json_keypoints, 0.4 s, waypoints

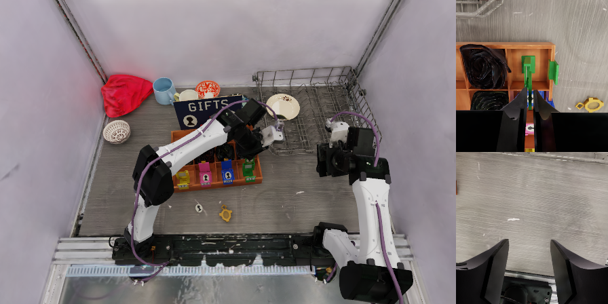R 218 -315 200, 59 9 -81, 16 -99 1, 48. L 285 -75 158, 5 -49 -87, -99 -11 0, 3. Camera -167 -5 978, 50 1 -87, -1 -100 -2
{"right": {"points": [147.5, -324.8, 296.7, 212.5, -280.9, 199.7, 223.4, -348.2, 200.5]}, "left": {"points": [278.4, -16.7, 262.3, 273.0, -76.2, 157.5, 296.3, -73.7, 157.5]}}

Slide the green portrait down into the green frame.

{"right": {"points": [147.8, -325.1, 294.4, 208.0, -279.6, 195.0, 220.6, -347.2, 195.4]}, "left": {"points": [280.0, -19.0, 252.5, 277.0, -76.0, 146.5, 296.9, -73.8, 146.6]}}
